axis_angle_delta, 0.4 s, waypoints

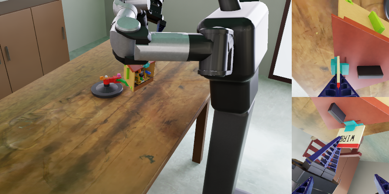R 375 -53 322, -20 71 -68, -68 -59 -42, 76. L 358 38 239, 2 -26 -97, 98 -19 7, 3. Camera -241 1130 788, 40 -76 -51, -88 -47 0

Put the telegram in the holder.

right position: 0.0 0.0 0.0; gripper: 7.5
left position: 0.0 0.0 -0.3; rotation: 0.20 0.72 -0.66 0.2; gripper: 1.5
